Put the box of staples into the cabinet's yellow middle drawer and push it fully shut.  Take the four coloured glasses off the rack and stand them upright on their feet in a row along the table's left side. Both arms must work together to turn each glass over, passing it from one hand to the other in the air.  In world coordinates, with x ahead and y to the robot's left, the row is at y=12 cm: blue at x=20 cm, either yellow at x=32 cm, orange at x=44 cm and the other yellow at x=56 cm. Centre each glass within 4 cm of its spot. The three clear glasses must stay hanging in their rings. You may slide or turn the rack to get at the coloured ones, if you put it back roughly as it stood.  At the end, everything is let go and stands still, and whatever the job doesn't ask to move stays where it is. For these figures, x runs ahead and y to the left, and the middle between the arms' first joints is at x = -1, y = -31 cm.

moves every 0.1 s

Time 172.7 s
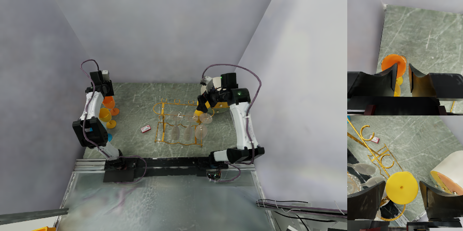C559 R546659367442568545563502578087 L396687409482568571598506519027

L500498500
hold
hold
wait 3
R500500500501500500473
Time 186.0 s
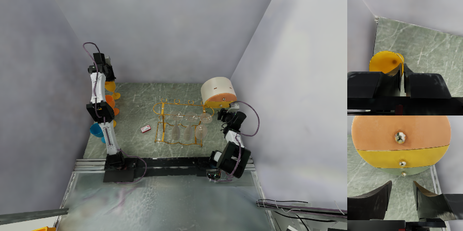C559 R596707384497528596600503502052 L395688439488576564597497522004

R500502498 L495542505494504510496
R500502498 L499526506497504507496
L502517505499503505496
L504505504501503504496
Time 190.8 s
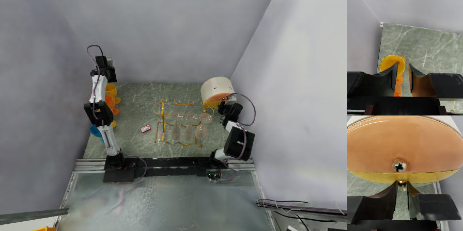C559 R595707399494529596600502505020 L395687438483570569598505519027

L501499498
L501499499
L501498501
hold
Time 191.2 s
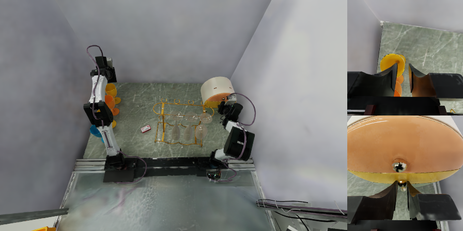C559 R595707399494529596600502505020 L395687438483570569598505519027

hold
hold
hold
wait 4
R500499494 L508502494499504501500
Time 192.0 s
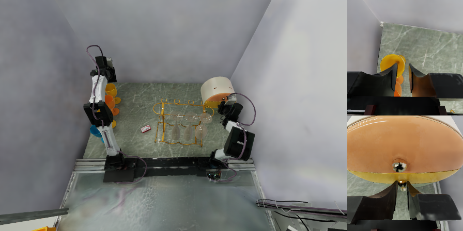C559 R595707399494529596600502505020 L395687438483570570598505519027

R502499488 L516504488498508501500
R503499475 L528507476497515502506
R503499464 L538506470498521503506
R501500453 L550509461499528505509
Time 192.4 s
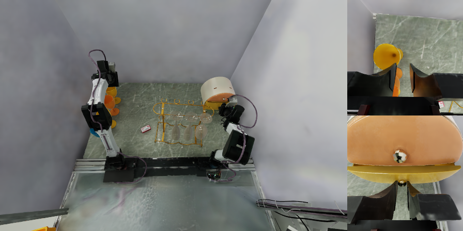C559 R596707393493530595600502507020 L402691428490574567599505509033

R502499451 L556511457501532505505
R502500451 L557516452502534505509
R502499451 L556520450503535505506
R502500454 L553524449504535505509
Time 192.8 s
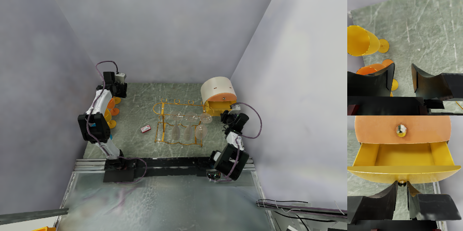C559 R597707379493530595600502507020 L419697410508574566598507480042

R501500457 L551527448505535505506
R500501467 L549530447505535504509
R500504475 L547532445506535504506
R499506485 L544534444506534503509
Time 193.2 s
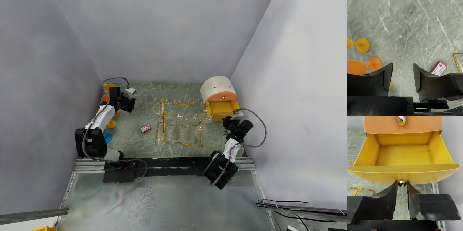C559 R598705369494528596600502506020 L433706389526573563587510452052

R499507491 L543536442506534503506
R498508495500500500531 L539536445507532502509
R499508496500501500531 L536535447507531502505
R499508496500501500526 L530531455506527501506
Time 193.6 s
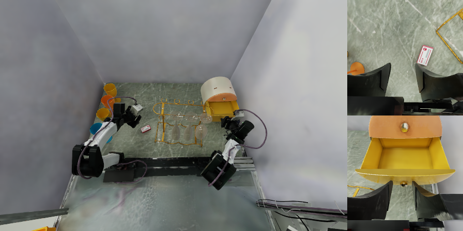C559 R597703369492525596600500509049 L444717369542570558571515431061

R502513495498503501500 L525527463505524501500
R503517495496504502500 L519520475503519500500
R503516496496504503500 L515516481502515500500
R504509497497503501500 L511511489501511500500
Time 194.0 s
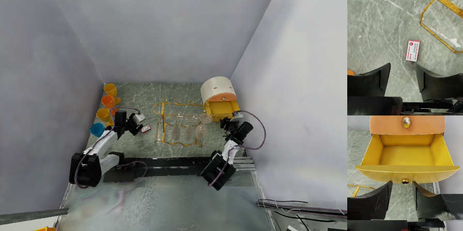C559 R596705368491526596600501509050 L448722361550568554560518422063

R504505499498503501500 L508508494500508500500
R504503499498503500500 L507506497499506501500
R503503499 L505507497498505501500
R502502499 L505508496497505501500
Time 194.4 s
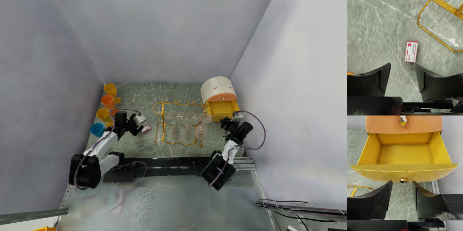C559 R597706368494527596600501506050 L449722361551566555558520421063

R500502499 L504508496497505501500
L503507496497504501500
L503505497497503500500
L502503498
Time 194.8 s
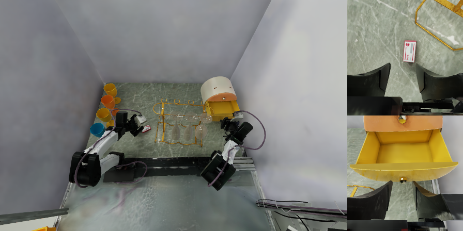C559 R597706367494528596600502505050 L450724360553568551555519419063

L501501498
hold
hold
hold
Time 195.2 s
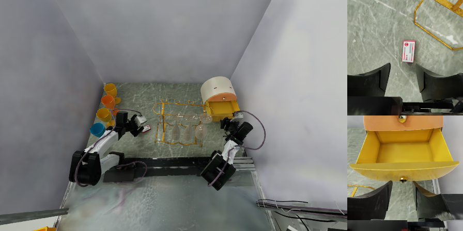C559 R597707367494528596600502505050 L450725360553568550554518418063

hold
L500498501
L500497501
L500497502
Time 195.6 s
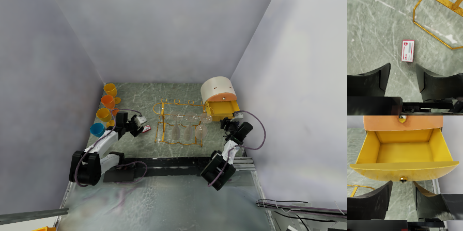C559 R597707367494528596600502505050 L450725359553569550554517418063

L500497502
L500497503
L500497503
L503502503498500501500
L506508502495500501500
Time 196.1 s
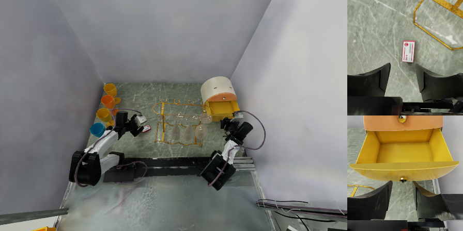C559 R597707367494528596600502505050 L451724360554568550554518418063

L508515501491501502500
L507520501489500502500
L504521502489498503500
L502519503491498503500
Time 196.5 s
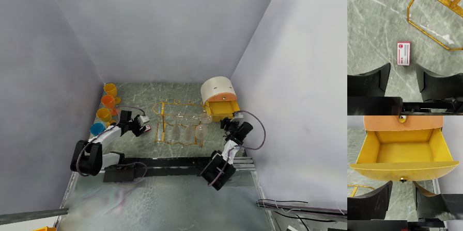C559 R597707367494528596600502505050 L454729359554574540550509414063

L501515505493498503500
L500516507493498503500
L501517506493498503500
L501518506493498503500
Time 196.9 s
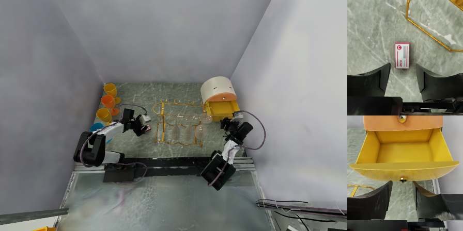C559 R597707367494528596600502505050 L455734360553578533549503413063

L501515505494498503500
L500513506495498503500
L499508506498498502500
L498506504499497502500
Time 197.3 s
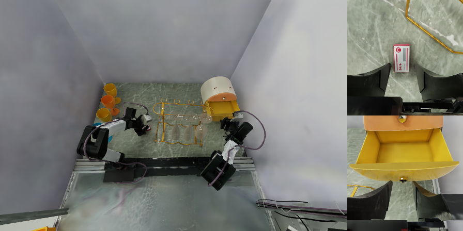C559 R597707367494528596600502505050 L456737361553580528549499413063

L497504502500497502500
L497504502500497502500
L497504502500497502500
L497504502500497502500
L497504502
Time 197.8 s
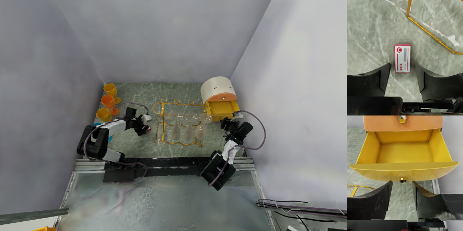C559 R597706367494528596600502505050 L455737361552580529550500413063

L498504501
L498503499
L499502499
L500502498
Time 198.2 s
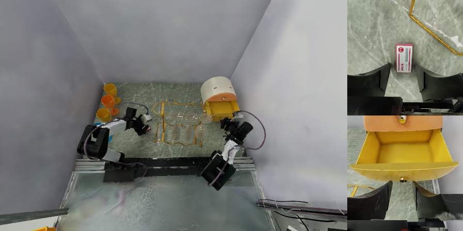C559 R597706367494528596600502506050 L455737362550581530551500414063

L500501498
L500501498
L500501498
L500501498
L500501498
L500501498
L500501498
L500501498
L500501498499501500460
L500501498499501500460
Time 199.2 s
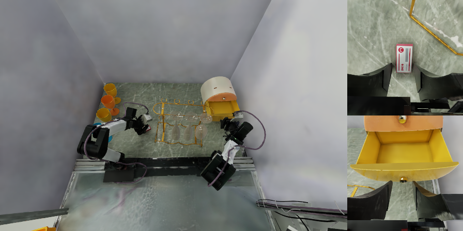C559 R597706367494528596600502506050 L455737362550581530551500414043

L500501498499501500460
L500501498499501500468
L500501498500501500468
L500501498500501500468
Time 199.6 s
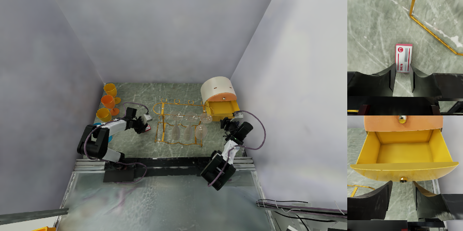C559 R597706367494528596600502506050 L455737362550581530551500414032

R500491497501500502500 L497494497503499499490
R501482493501500504500 L494486496507498498490
R500466489501501507500 L493473495512497496490
R498456486501501510500 L493460497517496493490
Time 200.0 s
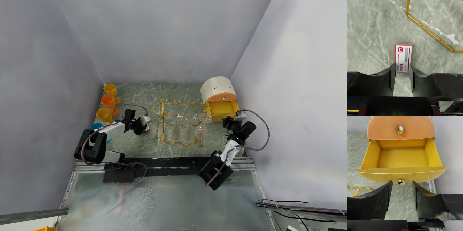C559 R599698367495524597600501504050 L454734360551578535552504415032

R489449491500500518500 L507452508511493487490
R482448497499500526500 L520452514503491482490
R473455510497500535506 L534453521492489476490
R469462520495501540506 L541445531488487471490
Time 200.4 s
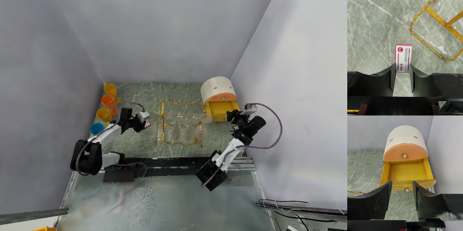C559 R596676367492517598599514506053 L458723363558570542559500419032

R462473531493500544506 L545437536487486468490
R464478537492503545500 L546432538487486466490
R461478539492504544500 L546431538486486466490
R460473539494505542500 L546429540486487465490
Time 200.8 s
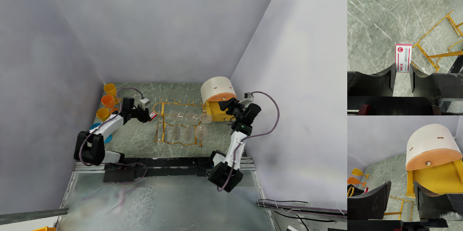C559 R581668378477518596585551511057 L469708374569559542566471431032

R458466536496504540500 L545425541485487465490
R458462533496504540500 L545422541485488465490
R458458527496502539505 L546418539485489465490
R457455523496500538505 L546417537485489465490
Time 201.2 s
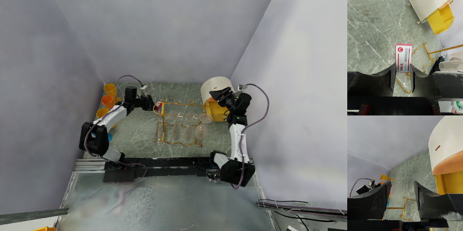C559 R565658387467514593562578510059 L480692386579545542562442447032

R456454519495498538506 L547415533484490465490
R455453517493497537500 L547413530484491466490
R454455517492496535500 L548411525484492466490
R453457518492497533500 L548410521484492466490
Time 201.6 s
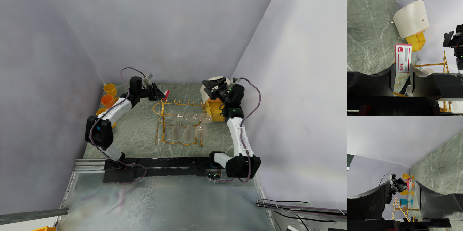C559 R548644391455507589533594509063 L494674394585530543546418466032

R458468517493499528500 L546411516483493465490
R463477517494501524500 L544412515483493465490
R476485515495503518500 L537416514483493467490
R485487514497504513500 L532419513485493468490
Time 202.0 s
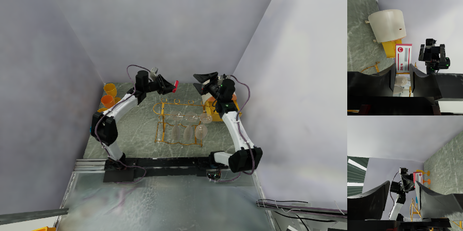C559 R535639395449504586513599503063 L508657397590515541522403486032

R495489510499505509500 L523427510488494471490
R500491507500505506500 L517434509491495474490
R503493505501505504500 L510444508495496479490
R503495504501504503500 L505451508498496483490
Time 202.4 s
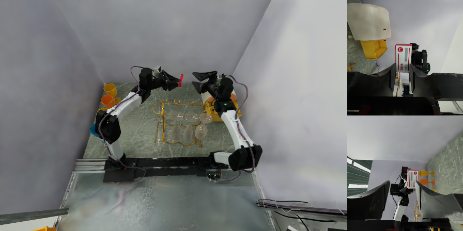C559 R534637396450502586508600502063 L514647399591504542504400501031

R502496504501504502500 L501459506501496487490
R502496503501504502500 L499464504504496490490
R501498503500503501500 L498467503506496492490
R501499502 L498468503507496493490
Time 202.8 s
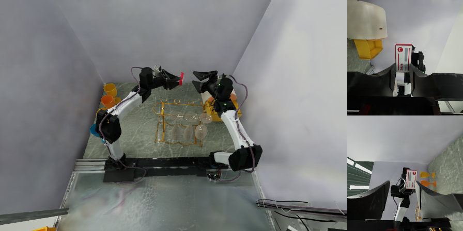C559 R534636397452501588507600503063 L515645400591502542500400506031

L498469503508496493490
L498469502508497493490
L498471501508497494490
L498479500506498495490
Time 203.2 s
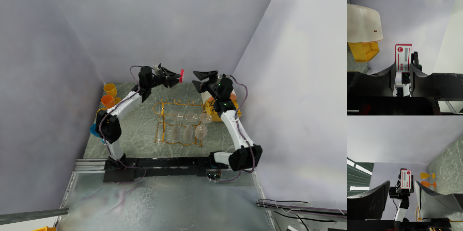C559 R534636397453501588507600503063 L514639400590496544495400501031

L499488500503499497490
L499495499
hold
hold
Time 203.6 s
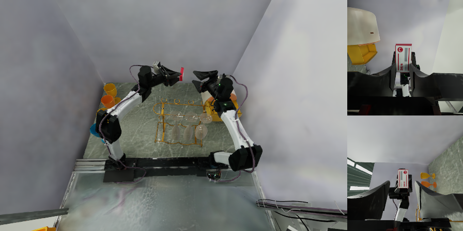C559 R534636397453501588507600503063 L514637401589493545493400499031

hold
R492501504500497500500
R485501508500494499500
R477501513500491499500
R473500515501490499500
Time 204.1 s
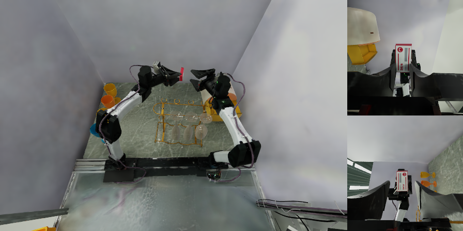C559 R530637401450502586507600501063 L514637401589493545493400499031

R473499512501490499500
R474497509502491499500
R477495506502492500500
R478495505503493500500
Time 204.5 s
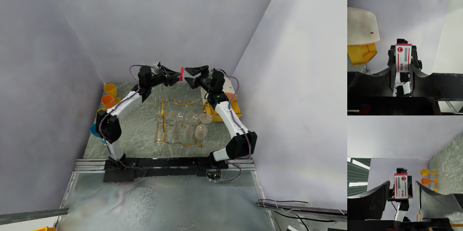C559 R523637405443503582507600501063 L514637401589493545493400499031

R482497504502494500500
R485498504502495500500
R491498501502497499500
R495496499502498500500
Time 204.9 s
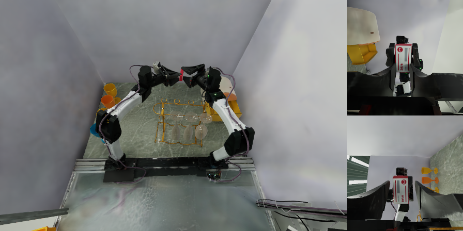C559 R518637407441503580507600501063 L514637401589494545493400499031

R498496498
R499496498
R499496498
R499496498
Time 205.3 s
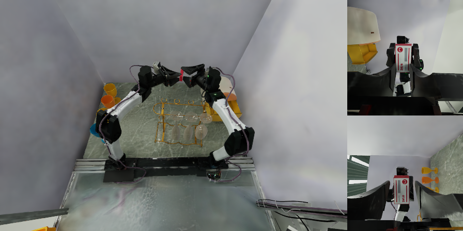C559 R518637406440503580507600501063 L514638401589494545494400499031

R499497498
R499497498
R499498498
hold
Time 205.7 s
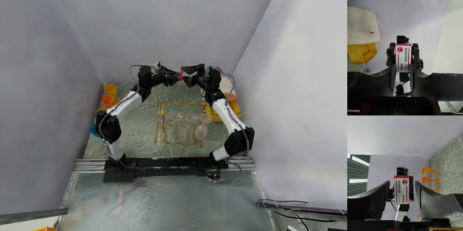C559 R518637406440502580507600502063 L514637400589494545493400499031

hold
hold
R500500499500500499460
R501500500500500499460
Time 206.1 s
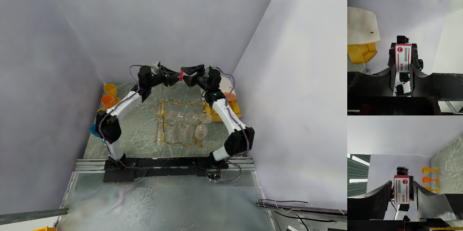C559 R518636406440502580507600503045 L514637400589494545493400499031

R501500500500500499460
R501500500500500499464
R501501500500500499464
R501501500500500499464
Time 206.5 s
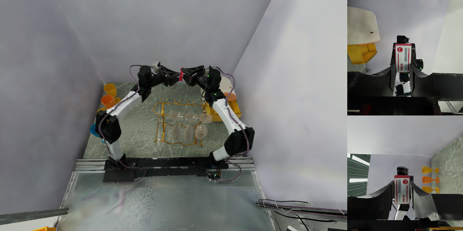C559 R518636406439502580507600503037 L514637400589494545493400499031

hold
hold
L500502501
L500502501
hold
hold
hold
L500502501
hold
L500502501
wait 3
L500501501500500501539
L500501501500500501539
L501501501500500501536
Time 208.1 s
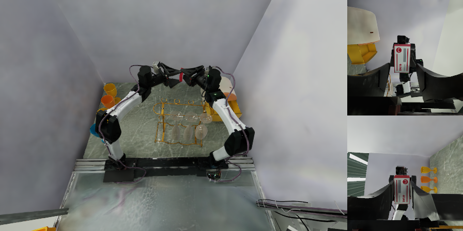C559 R518637406439503579509599504037 L514637400589494545493400499065

hold
R501497501498501503490
R501497501498501503490
R501497501499501503490
R512497500499503503490 L489502501500497501500
